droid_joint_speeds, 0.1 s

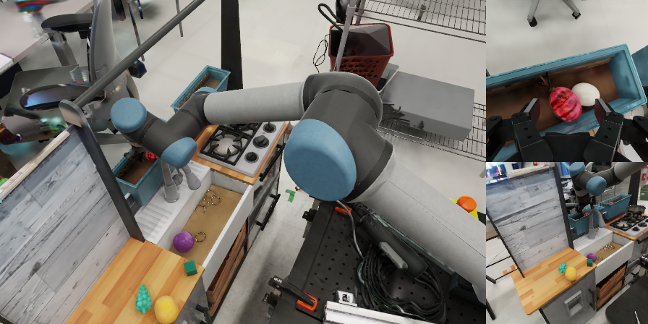R joints -180 -24 51 -135 -111 9, 900 39 181, 28 -36 -89, -27 -92 29, 67. Camera 327 539 975, 30 -56 -77, -88 -47 0

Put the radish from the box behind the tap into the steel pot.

[0.00, 0.18, -0.33, 0.39, -0.05, 0.01, 0.21]
